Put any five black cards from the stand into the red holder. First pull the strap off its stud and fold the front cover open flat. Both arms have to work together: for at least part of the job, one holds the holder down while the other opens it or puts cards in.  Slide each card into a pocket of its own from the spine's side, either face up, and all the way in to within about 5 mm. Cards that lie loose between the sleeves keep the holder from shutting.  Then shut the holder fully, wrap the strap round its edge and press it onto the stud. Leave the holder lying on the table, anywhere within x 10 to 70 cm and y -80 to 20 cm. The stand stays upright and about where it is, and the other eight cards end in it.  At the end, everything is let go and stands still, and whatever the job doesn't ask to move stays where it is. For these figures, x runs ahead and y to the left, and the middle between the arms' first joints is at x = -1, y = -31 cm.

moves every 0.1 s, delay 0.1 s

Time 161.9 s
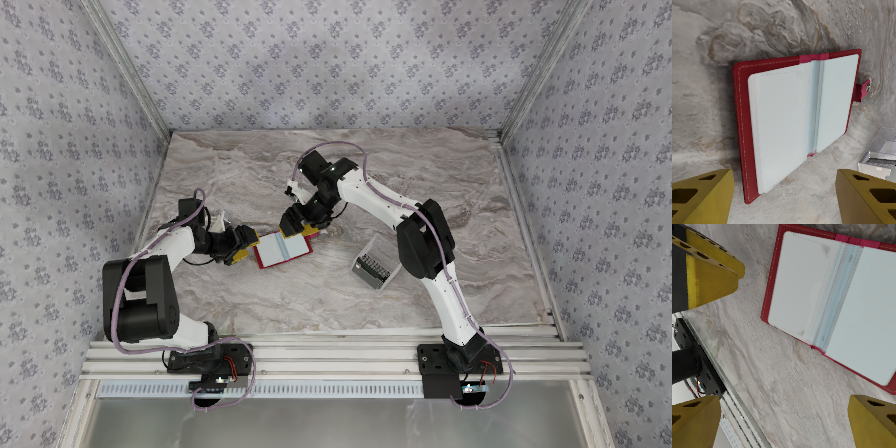C560 R475711362442576471558564550075 L447724360563573528567432529050

R531505486511472494508
R533507486511472493500
R534506486511472493500
R535503486512472494500
R536500485512471495500
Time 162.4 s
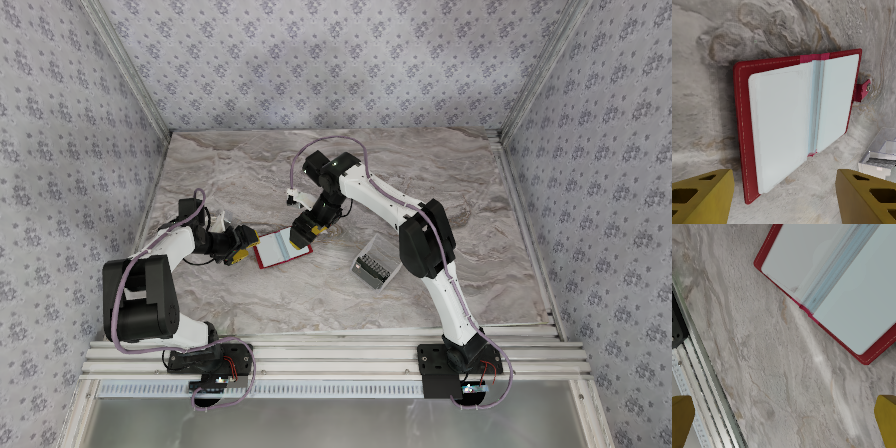C560 R484712358455582465538553576092 L447724360563573527567432529050

R538498484513471495500
R541496482513471495500
R541496482513471494500
R541497482512472494500
R541499483512472494500
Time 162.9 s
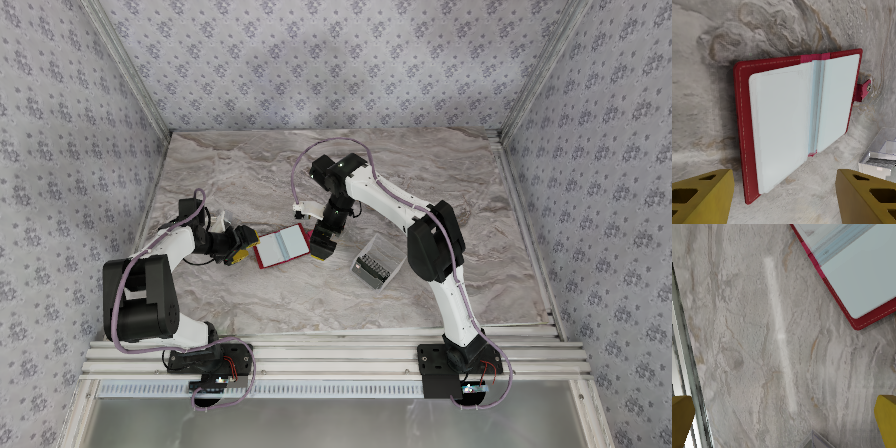C560 R493711354465588467513540591092 L447724360563573527567432529050

R542501483511472494500
R541501484512471494500
R539501485512471494500
R537502487513471494500
R535502489513471495500
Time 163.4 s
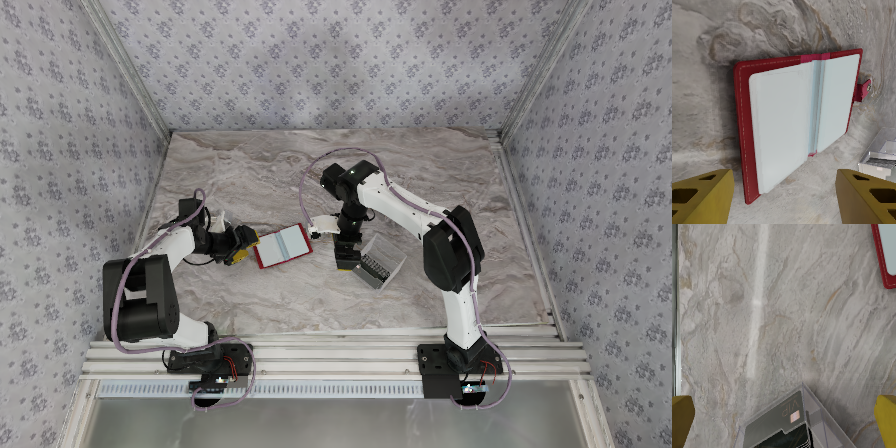C560 R505712348478593471485526595092 L447724360563573527567432529050

R533504490513471495500
R531504491514471496500
R529505492514471496500
R527505493514471496500
R523506494514470495500
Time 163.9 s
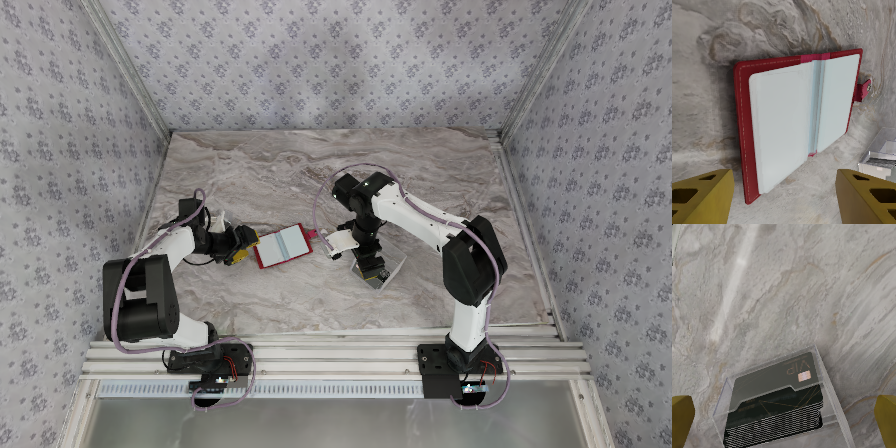C560 R516713345486597480456512589092 L447724360563573527567432529050

R521507494513471495500
R516506496510477495500
R513506497508483495500
R511507498506487496500
R512508496505489495500
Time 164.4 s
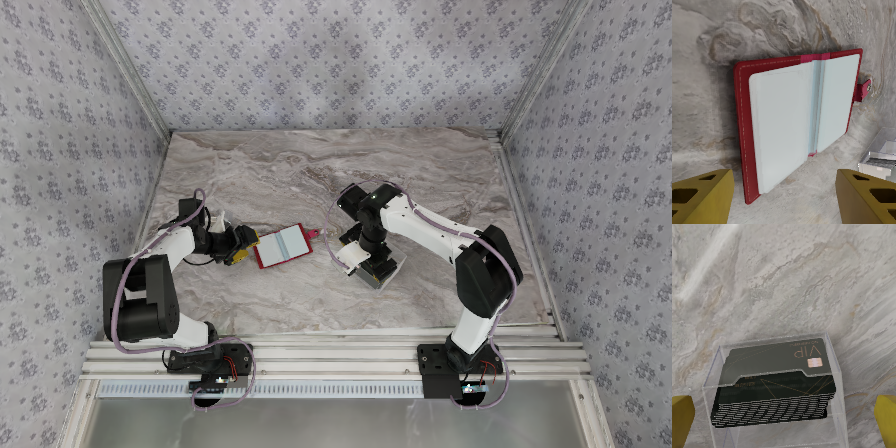C560 R521716343491599490434502575092 L447724360563573527567432529050

R512508495504490495500
R511507495504491496500
R511507495504491496500
R510505496504493496500
R508502497503494496500
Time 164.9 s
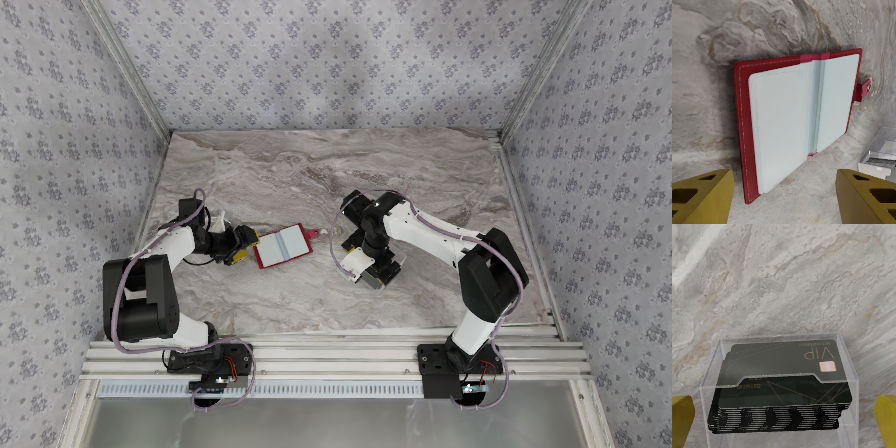C560 R523719342492599493429499570092 L447724360563573527567431529050

R507501497502495496500
R507500496501496495500
R508500495501497495500
R508500495501497495500
R508500495500498495500
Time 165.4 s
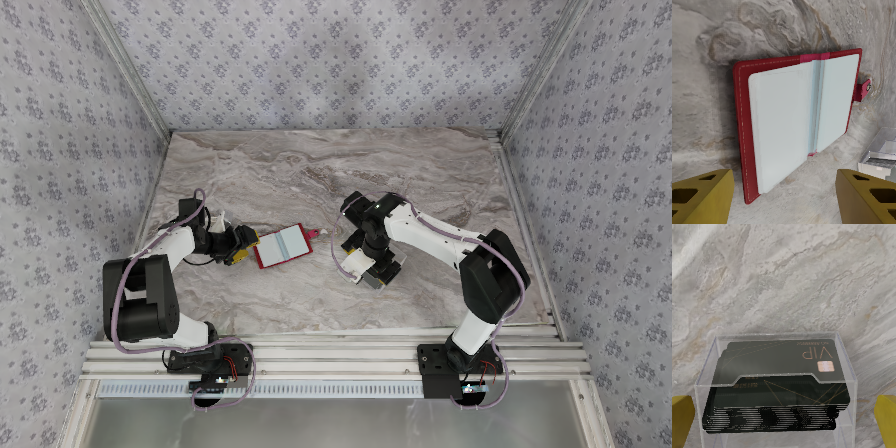C560 R523719343492600495427498568092 L447724360563573527567431529050

R507500495499499496500
R506500495498499497500
R505500495
R503500496
R501500498
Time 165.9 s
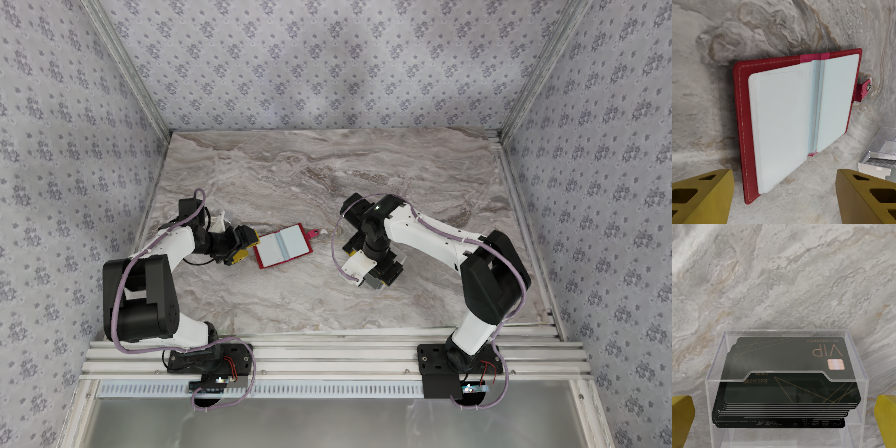C560 R525719342495600494426500567092 L447724360563573527567431529050

hold
hold
hold
hold
R497501502501500500500 L502505501500500500495
R496501504 L504509501500501500495
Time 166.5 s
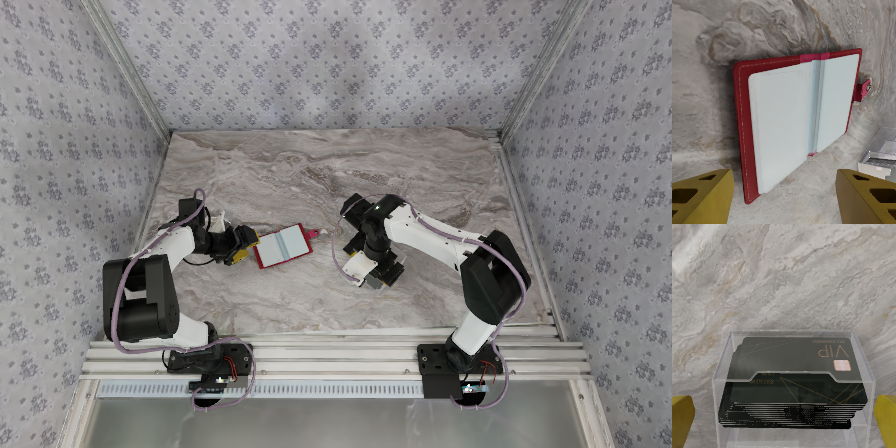C560 R525719341496600494426501567092 L447724360563573527567432529049

R494501504 L506512501500501500495
R494501506502501500500 L505512502501501500495
R493501507 L504512502502500500495
R494502508 L502510500501499500495
R495504508 L501508499500499500495
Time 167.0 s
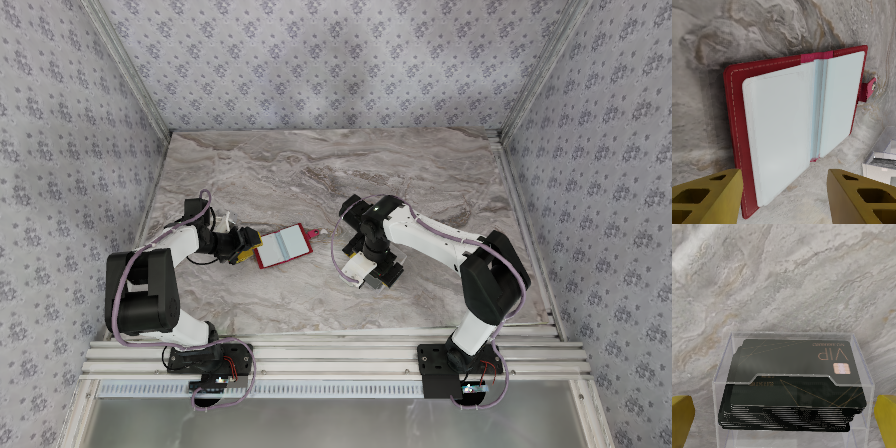C560 R525719341497600494425501566092 L449727361564573525567431528039

R496505509 L500505500500499500495
R496507509 L499505499500499500495
R496508510 L499505499500499500495
R497509510 L499504499501499500495
R496509510 L499504499500499500495
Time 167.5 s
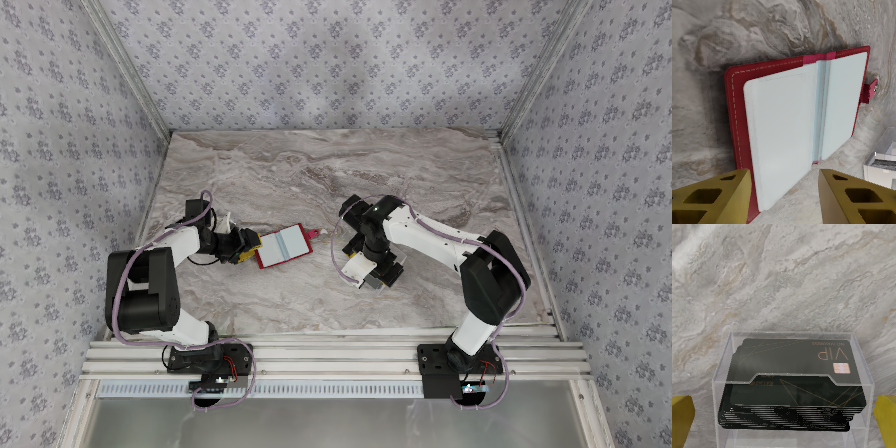C560 R525719341497600494425501566092 L449727361564573526567431528031

R496509509 L499504498500499500495
R496509508 L499502500500500500495
R497509508
R497509508
R498508507
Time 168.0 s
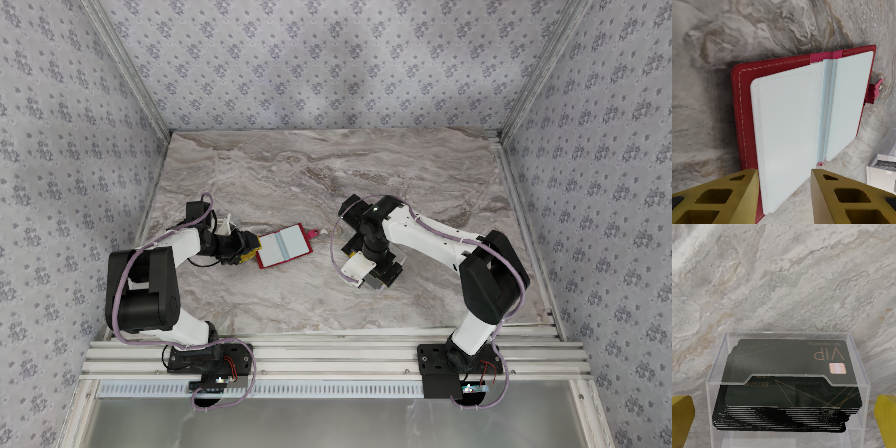C560 R524720342496600495425501566092 L449728360564573526567431528024

R499505505
R500502503
hold
hold
hold
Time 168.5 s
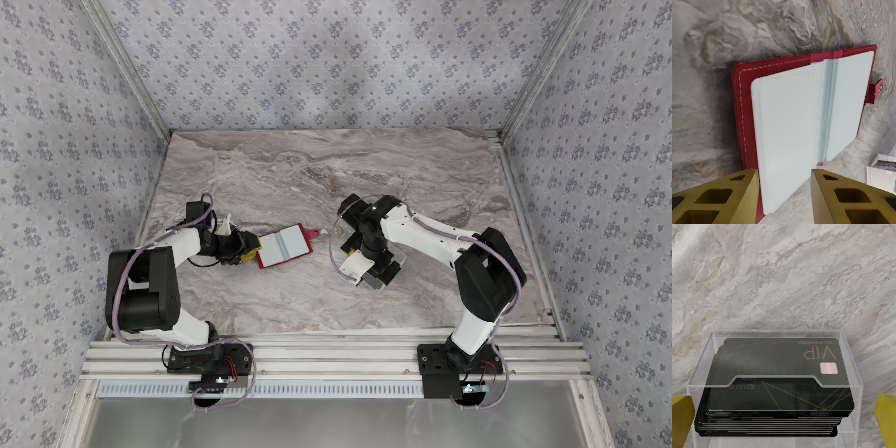C560 R524721344496600496426500567092 L449729360564573526567431528024

hold
R501502500 L501501500
R502503501 L501504501
R502503501 L501506501
R501503501 L500508501
R500503501 L499509500
R499503501 L499510499
R500502501 L499507499
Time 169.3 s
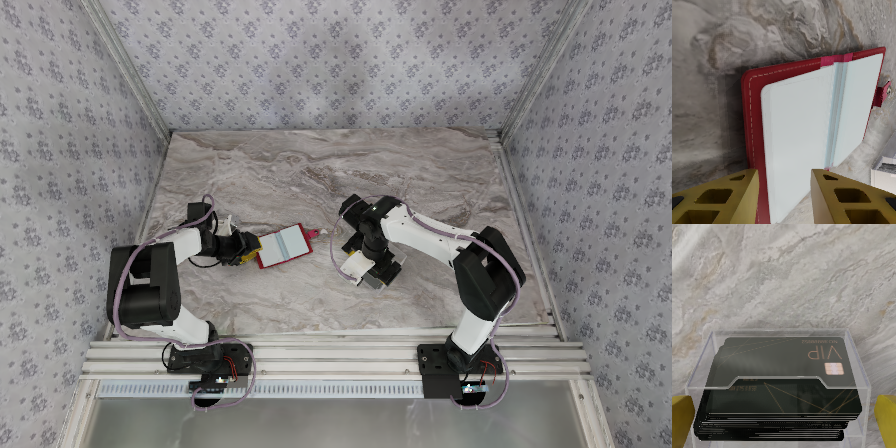C560 R524723344496600495426500567092 L449731361564573525567432529024

R500502501 L500507500
L500507500
R500502500 L500510499
R500502500 L500511499
L500508499
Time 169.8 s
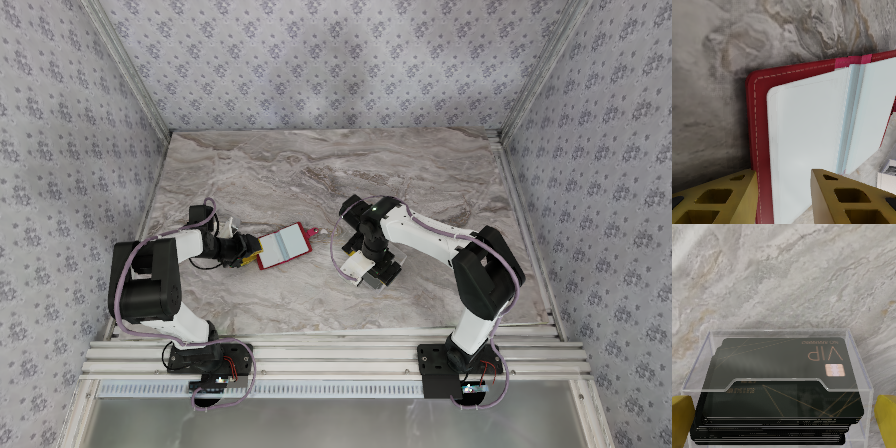C560 R524723344496600495426500568092 L450733361564572525566431528024

L499507499
L499507498
L498507497
L498507497
L498507497
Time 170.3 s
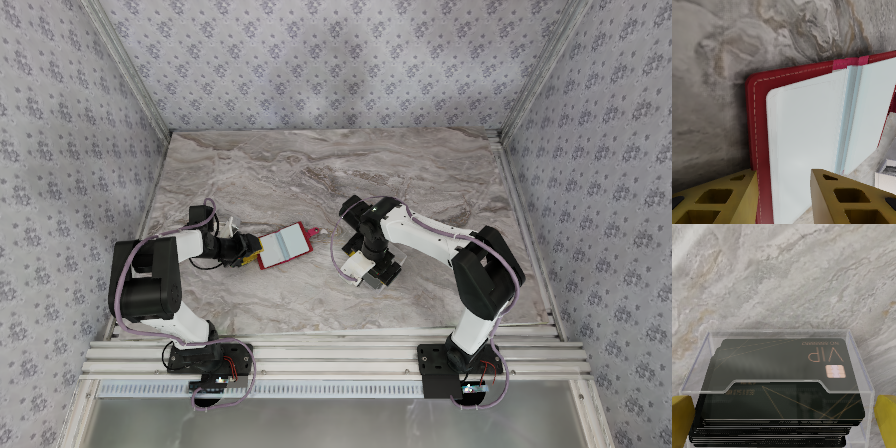C560 R524724344496600495426500567092 L450733361565571526566430528024

L498507497
L497507497
L497507497499499503500
L497507497499499503500
L497507497499499503500
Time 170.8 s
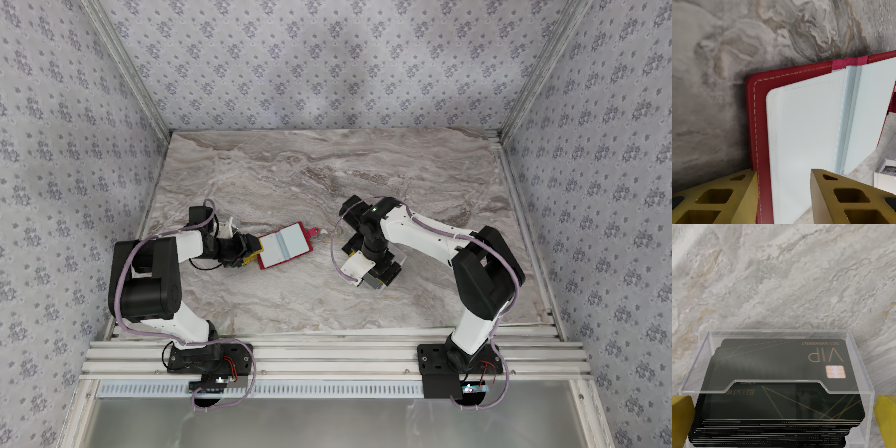C560 R524724344496600495426500567092 L450733361566571527565429527024

L497507497499499503500
L497507497498499503500
L497507497498499504500
R500500500500501500495 L497507497498499504500
R500500500500501500495 L497507497498499504500
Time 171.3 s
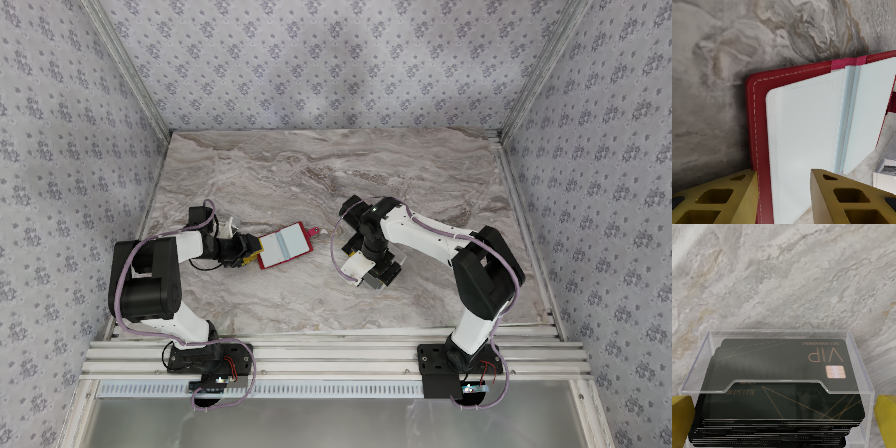C560 R524724344496600495426500567092 L450733361566570527565429527024

R500500500500501500495 L497507497498499504500
R500500500500501500495 L497507497498499504500
R500500500500500500495 L497507497498499504500
R500500500500500500495 L497507497498499504500
L497507497498499504500
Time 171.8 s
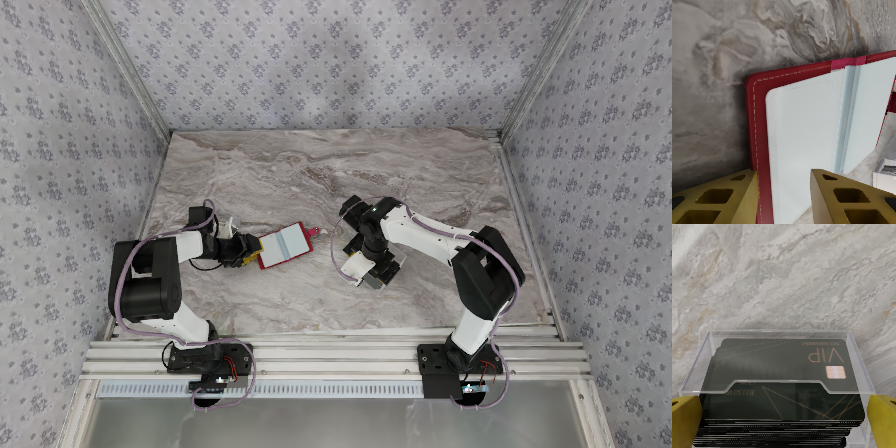C560 R524724344496600495426500567084 L450733361566570527565429527024

L497507497498499504500
L497507497498499504500
R500500500500500500508 L497507497498499504500
L497507497498499504500
L497507497498499504500
L497507497498499504500
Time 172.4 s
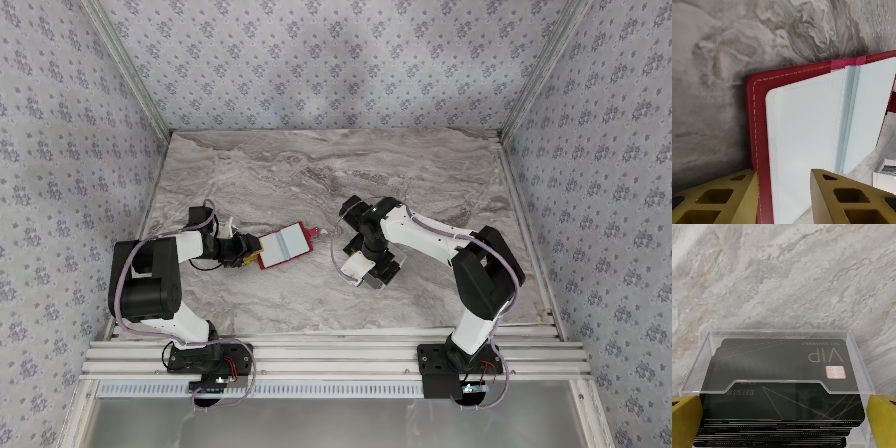C560 R524724344496600495426500567084 L450733361566570527565429527024

L497507497498499504500
L497507497498499504500
L497507497498499504500
L497507497498499504500
R501498500 L497507497498499503500
R501496500 L497506497498499503500
R503493501 L497506497498499503500
R505490502 L497506497498499503500
R506485503 L497506497498499503500
R507480504 L497507497498499503500
R505480503 L497507497498499503500
R502482502 L497506497498499503500
R500485500 L497506497498499503500
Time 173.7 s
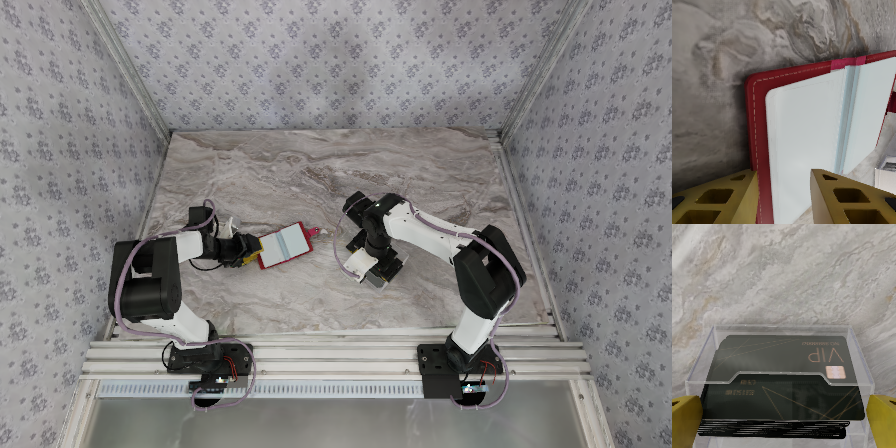C560 R526722345497600495427501568084 L450733361566570527565429527024

R500485500 L497507497498499503500
R499486501 L497506497498499503500
R499486501 L497507497498499503500
R499487501 L497507497498499503500
R500491500 L497506497498499503500
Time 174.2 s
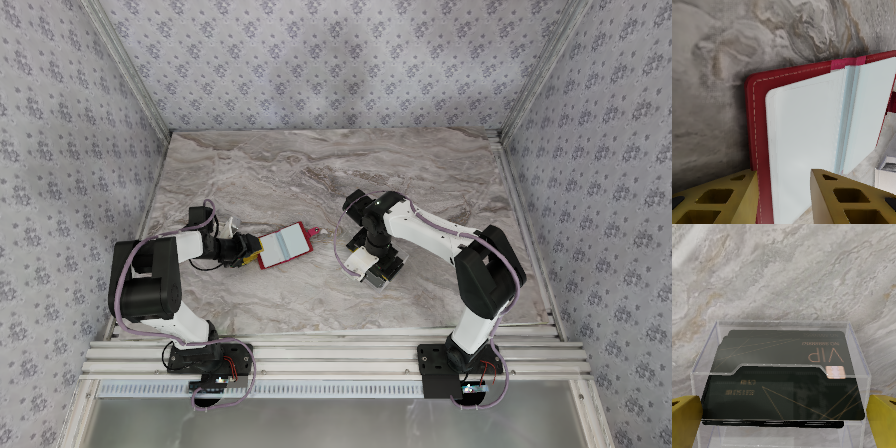C560 R526721346497600495426502567084 L450733361566570527565429527024

R500493499 L497506497498499503500
R500495500 L497506497498499503500
R499498500 L497507497498499503500
L497507497498499503500
L497506497498499503500
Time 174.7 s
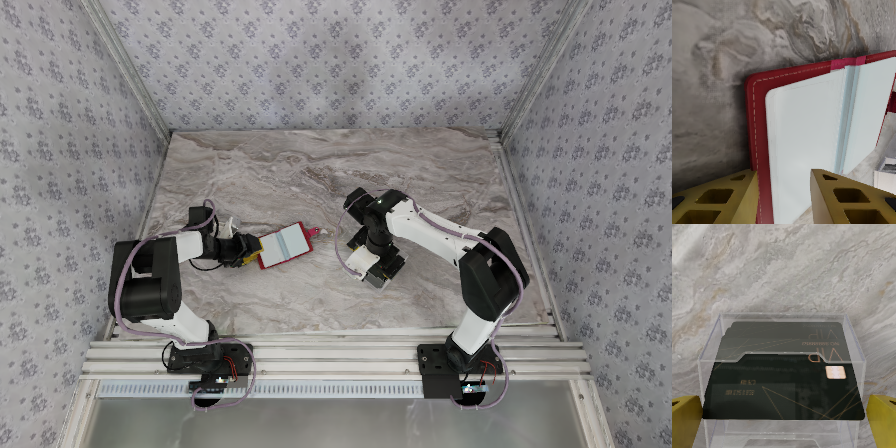C560 R527719345497600496426501567084 L450733361566570527565429526024

L497507497498499503500
R500496502 L497507497498499503500
R502491504 L497507497498499503500
R504485506 L497507497498499503500
R506482506 L497507497498499503500
R508478506 L497507497498499503500
R509474507 L497507497498499503500
R497475510496502503500 L497506497498499503500
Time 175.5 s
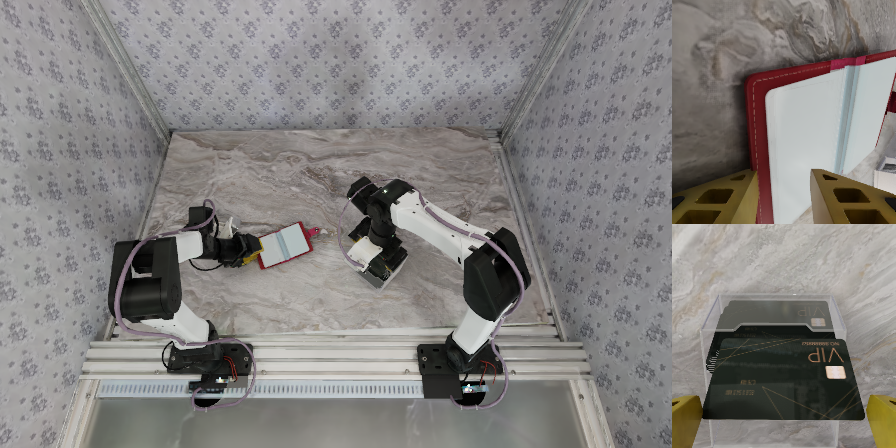C560 R528710350495600498426498568084 L450733361566570527565429526024

R484478512492504507500 L497507497498499503500
R470491511487507511500 L497507497498499503500
R461505509482508513500 L497507497498499503500
R468514503482508510500 L497507497498499503500
R465514504483509511500 L497507497498499503500
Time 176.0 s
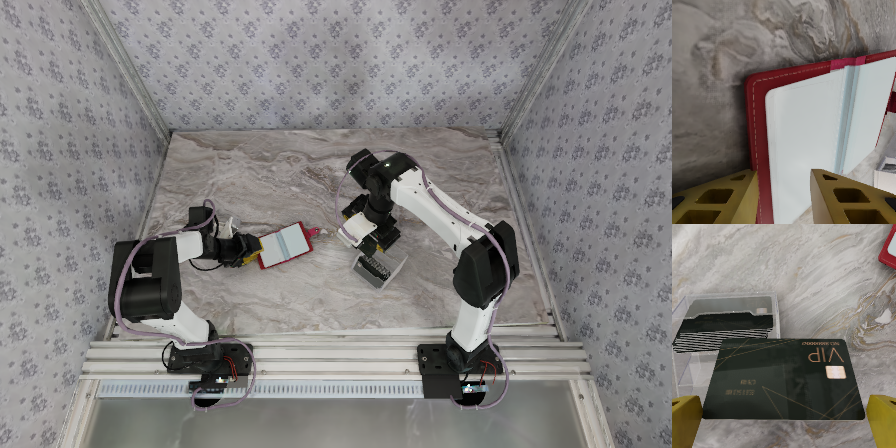C560 R520701357483598495430492571084 L450733361566570527565429526024

R461513506484510512500 L497507497498499503500
R457513509485510513500 L497507497498499503500
R454517511484510513500 L497507497498499503500
R452519512484510513500 L497507497498499503500
R449519513485510514500 L497507497498499503500
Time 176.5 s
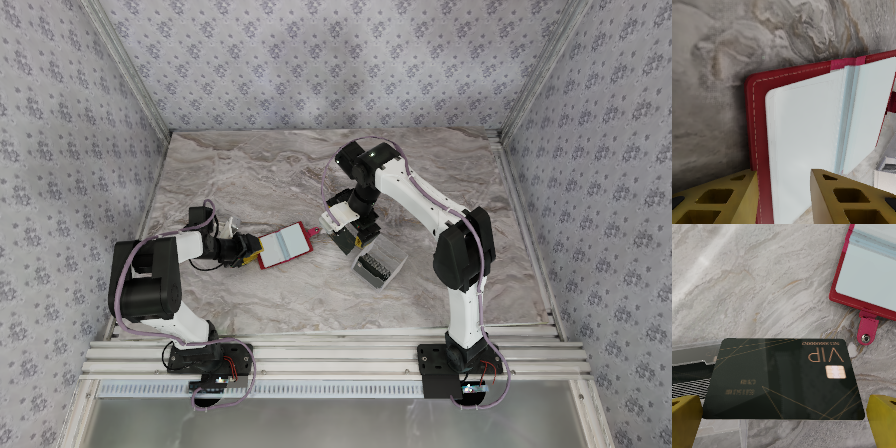C560 R506703362468593483439493579084 L450733361566570527565429526024

R448522513485511515500 L497506497498499503500
R447524514486511516500 L497507497498499503500
R447524514487510516500 L497507497498499503500
R447527513486510518500 L497507497498499503500
R448529513486510519500 L497507497498499504500
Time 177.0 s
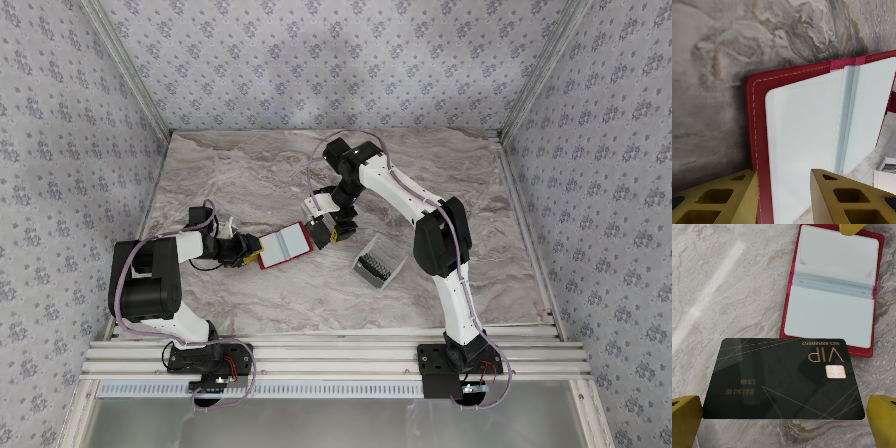C560 R493708368453585477449495586084 L450733361566570527565428526024

R454528511487509517500 L497507497497499503500
R461531508489507515500 L497506497498499503500
R469533504490505512500 L497506497498499503500
R474535501491504510500 L497506497497499503500
R478536499491503508500 L497506497497499503500
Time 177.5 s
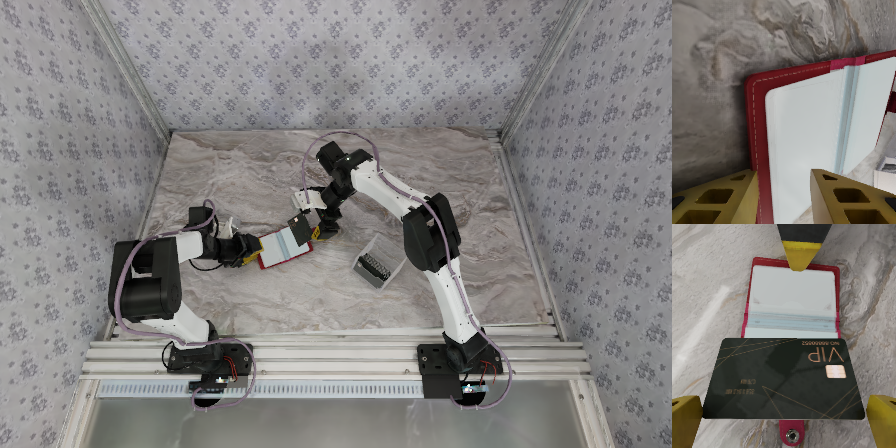C560 R482714373438574476459495591084 L450733361566570527565428526024

R481535498491502506500 L497506497498499503500
R483532497492501506500 L497506497498499503500
R486529496493501505500 L497506497497499503500
R487527493493500504500 L497506497497499503500
R487526492494500503500 L497506497497499503500
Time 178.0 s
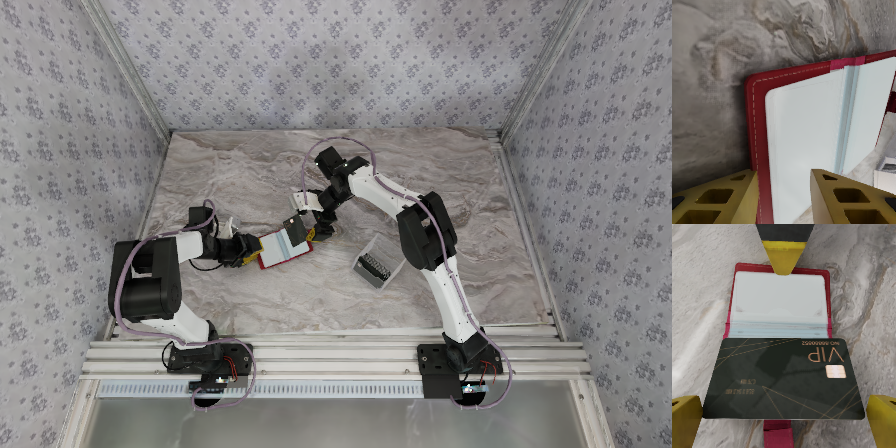C560 R479719374434571476461495592084 L450733361566570527565428526024

R486526491494500502500 L497506497498499503500
R486527490493499502500 L497506497498499503500
R487526490493499501500 L497506497497499503500
R488527491493500501500 L497506497497499503500
R489524493494500501500 L497506497498499503500
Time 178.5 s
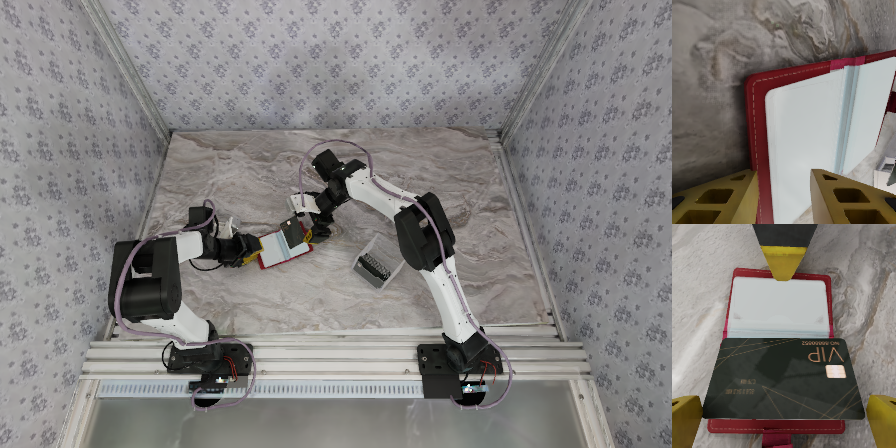C560 R477720373433570475461496592084 L450733361566570527565428526024

R490522494495500502500 L497506497497499503500
R492522494495499502500 L497506497498499503500
R492523494495499501500 L497506497497499503500
R493523493494499501500 L497506497497499503500
R493523494494499501500 L497506497498499503500
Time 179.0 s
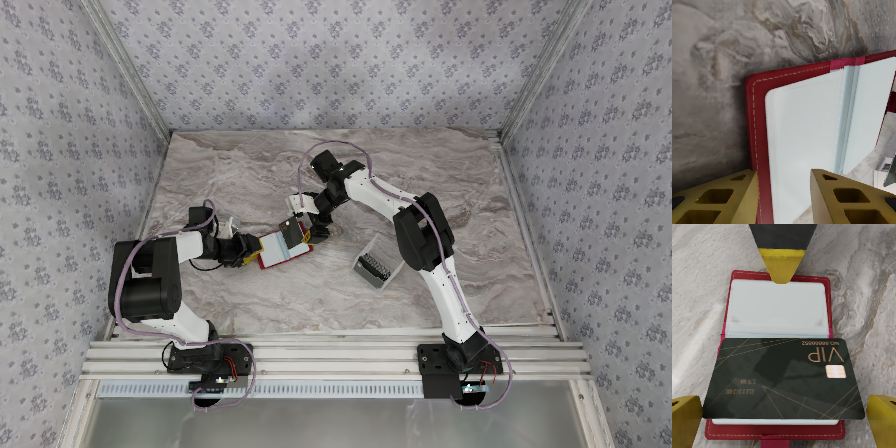C560 R476721373433570475461495592084 L450733361566570527565428526024

R494520494495500501500 L497506497498499503500
R496512495496500501500 L497506497497499503500
R497503498 L497506497497499503500
R497498501 L497506497498499503500
R499498501 L497506497497499503500
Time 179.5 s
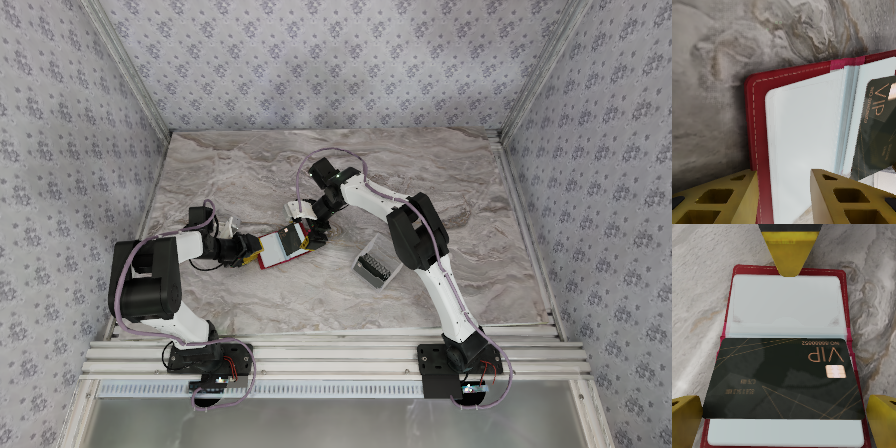C560 R474726371433568472461500592084 L450733361566570527565428526024

L497506497497499503500
L497506497498499503500
L497506497498499503500
R498500501501500499500 L497506497497499503500
R496502501501501497500 L497506497497499503500
R495503500 L497506497497499503500
R494502500 L497506497498499503500
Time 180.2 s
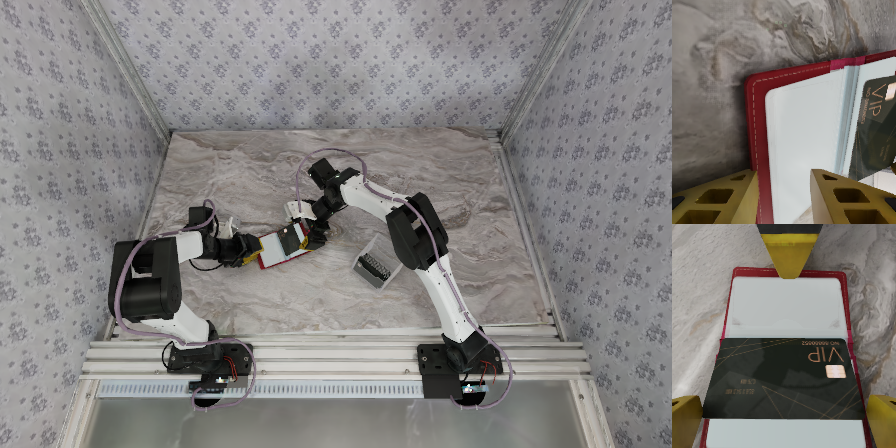C560 R473727370433568471461501592084 L450733361566570527565428526024

R495502501502501498500 L497506497498499503500
R495502503503501499500 L497506497498499503500
R496503505503501499500 L497506497497499503500
R497504505503501499500 L497506497497499503500
R498505505503501498500 L497506497497499503500
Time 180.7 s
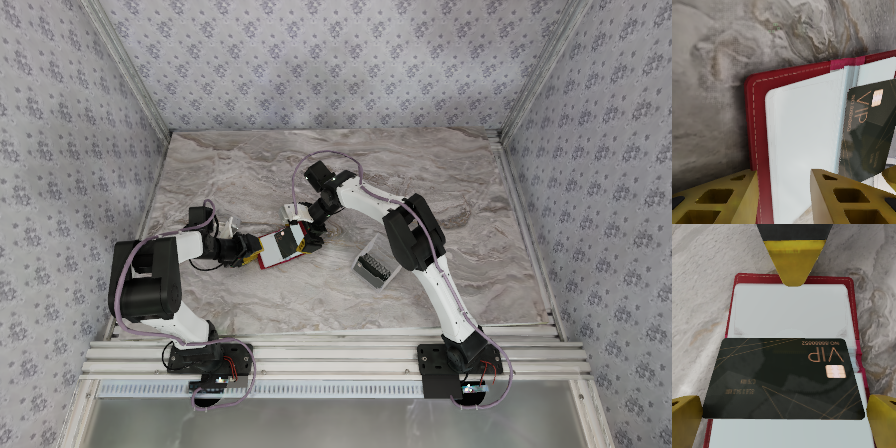C560 R472727369433568470461502592084 L450733361566570527565428526024

R497506504503501498500 L497506497497499503500
R497506505503501498500 L497506497497499503500
R497506505503501498500 L497506497498499503500
R498505505503501498500 L497506497497499503500
R498505504503501498500 L497506497497499503500
R498505504503501498500 L497506497498499503500
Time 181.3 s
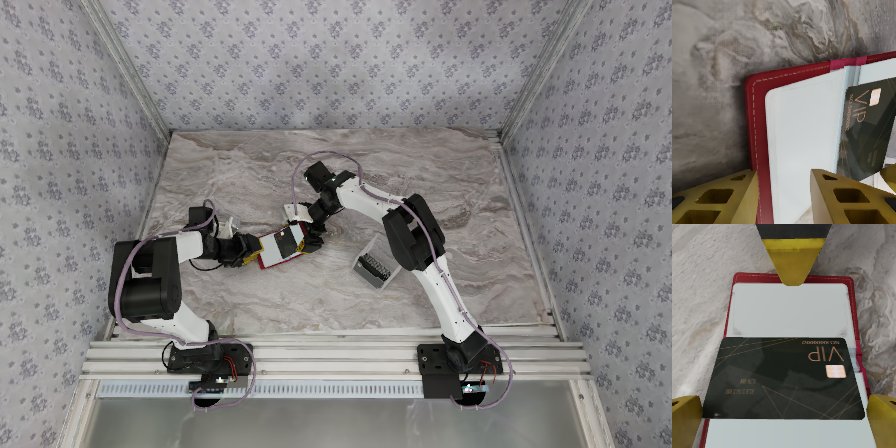C560 R472728369433568470461502592084 L450733361566570527565428526024

R498504504503501498500 L497506497497499503500
R499504504503501499500 L497506497497499503500
R500503504 L497506497498499503500
R501501503 L497506497497499503500
R503500501 L497506497497499503500
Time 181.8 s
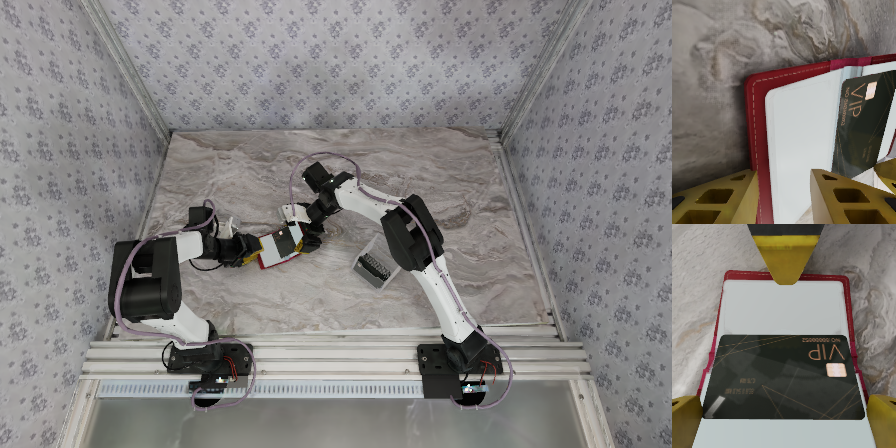C560 R471729370433569472461500592084 L450733361566570527565428526024

R503501501 L497506497497499503500
R503501501 L497506497497499503500
R503501501 L497506497498499503500
R502500501 L497506497497499503500
R502501501 L497506497497499503500
R502500501 L497506497497499503500
R502500500 L497506497497499503500
L497506497498499503500
L497506497497499503500
L497506497497499503500
L497506497497499503500
L497506497497499503500
L497506497497499503500
L497506497498499503500
L497506497497499503500
L497506497497499503500
L497506496497499503500
R500500499 L497506497497499503500
R498500500 L497506497497499503500
R497501499 L497506496497499503500
R496501499 L497506497497499503500
R495501499 L497506497497499503500
R494501498 L497506497498499503500
R491502497 L497506497497499503500
R489502497 L497506496497499503500
R487503496 L497506497497499503500
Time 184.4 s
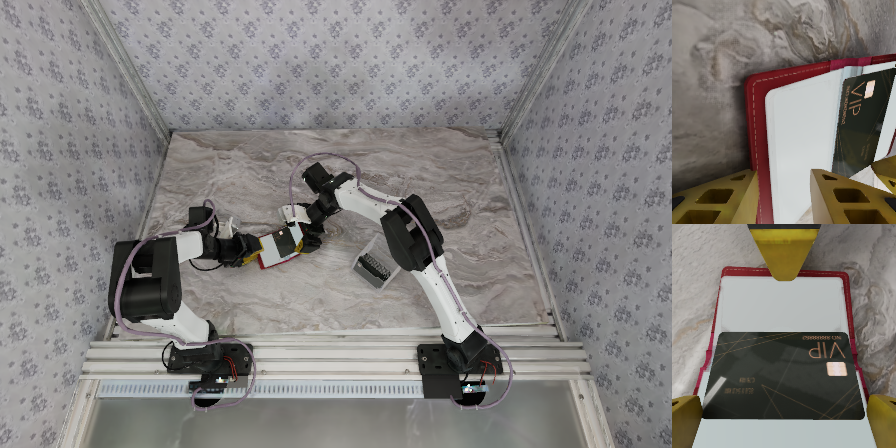C560 R471729370433570473462500592084 L450733361566570527565428526024

R485503495 L497506497497499503500
R484503495 L497506497497499503500
R484502495 L497506497497499503500
R486502496 L497506497497499503500
R487502496 L497506497498499503500
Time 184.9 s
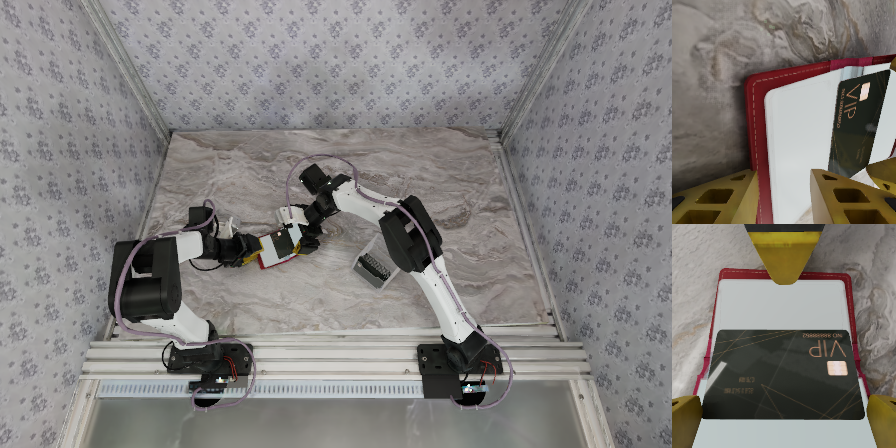C560 R469730369434571474462499593084 L450733361566570527565428526024

R488502497 L497506497498499503500
R488502497 L497506497497499503500
R489501497 L497506497497499503500
R489501497 L497506496497499503500
R490501498 L497506497497499503500
R492500499 L497506497497499503500
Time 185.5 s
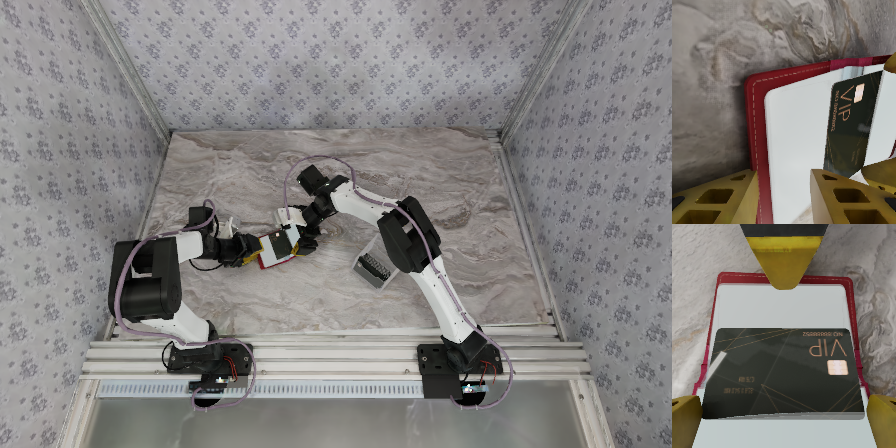C560 R468731369435571474462499593084 L450733361566570527565428526024

R496497500 L497506496497499503500
R498495501 L497506497497499503500
R499495500 L497506496497499503500
R499495500 L497506497497499503500
R499496500 L497506497497499503500
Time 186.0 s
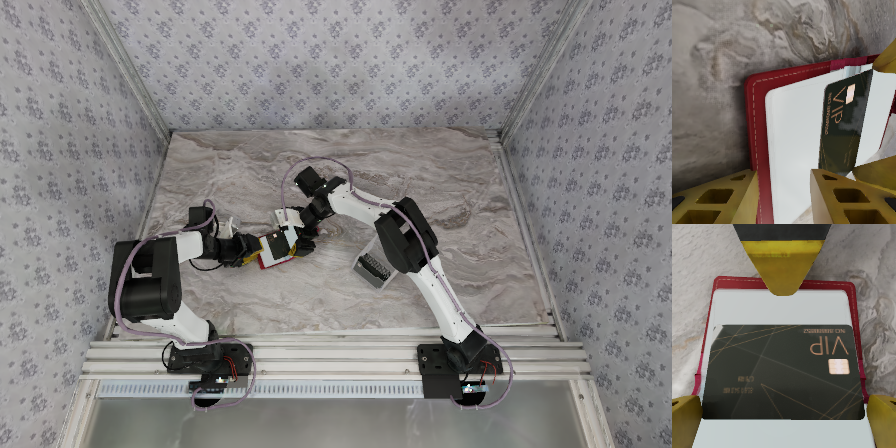C560 R466732369434570473462500592084 L450733361566570527565428526024

R499496500 L497506497497499503500
R499496500 L497506496497499503500
R500496500 L497506497497499503500
R500497501 L497506496497499503500
R500497501 L497506496497499503500
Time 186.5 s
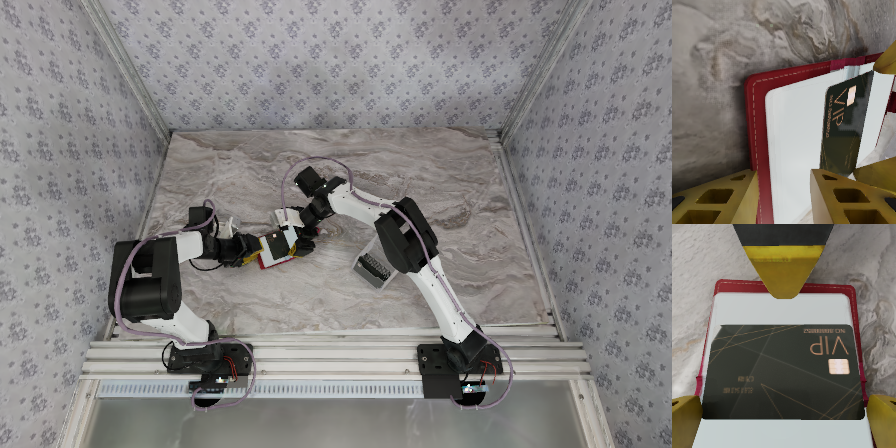C560 R466731368434570473462500592084 L450733361566570527565428526024

R500498501 L497506497497499503500
L497506497497499503500
L497506496497499503500
L497506497497499503500
R499500499 L497506497497499503500
R496501498 L497506496497499503500
R494502497500501499500 L497506496497499503500
R492502497 L497506496497499503500
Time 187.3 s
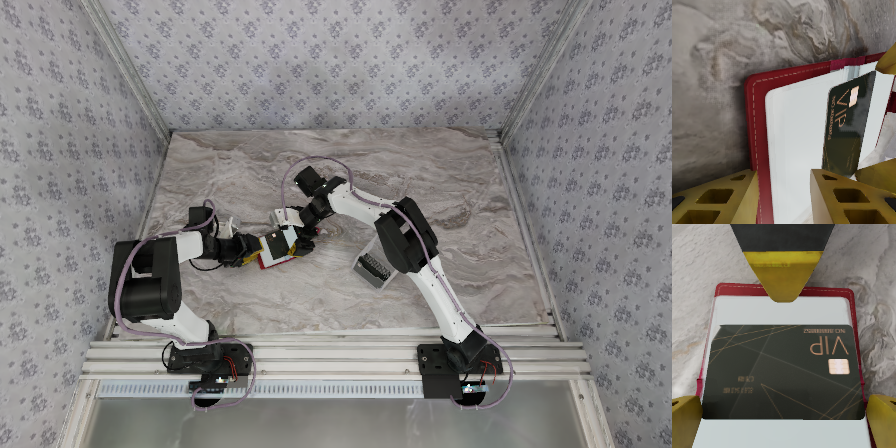C560 R466731368433569472462500592084 L450733361566570527565428526024

R490503496501500498500 L497506497497499503500
R489504496 L497506496497499503500
R490505496502500497500 L497506496497499503500
R492505497502501497500 L497506496497499503500
R494506497502501497500 L497506496497499503500
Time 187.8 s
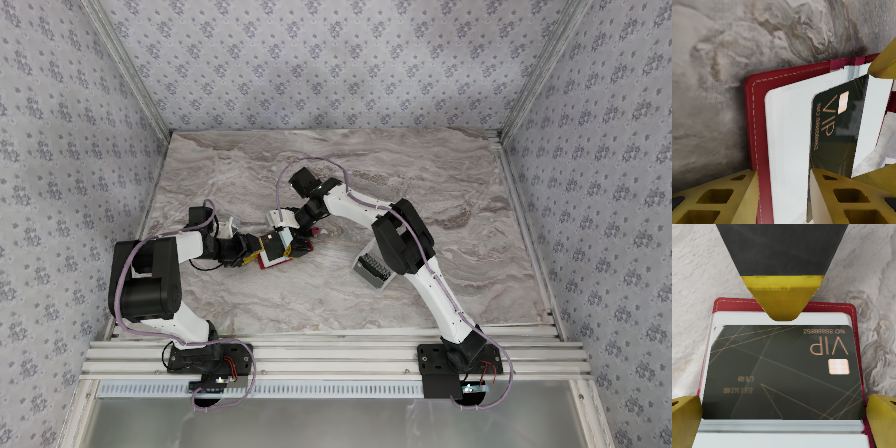C560 R463731367434569472461500592084 L450733362566570527565428526024

R495506498501501497500 L497506496497499503500
R495506498501501497500 L497506496497499503500
R495506499501501497500 L497506496497499503500
R496506498 L497506496497499503500
R497505499 L497506496497499503500
